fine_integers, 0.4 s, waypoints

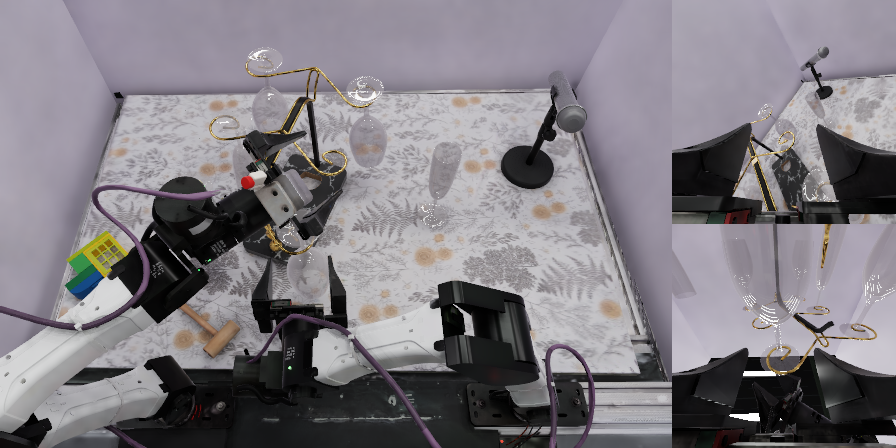R 175 77 207, 98 3 -17, -3 100 0, 91. L 236 40 393, 57 -81 10, -67 -53 -52, 91. Camera -190 3 940, 52 2 -85, 0 -100 -2
17527,7697,20708,-234,17447,235,9057,23624,4034,39272,14009,-13194,20899,9052

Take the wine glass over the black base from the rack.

17527,7700,20708,-242,17447,229,9138,24260,3349,38149,14267,-13551,20630,9124
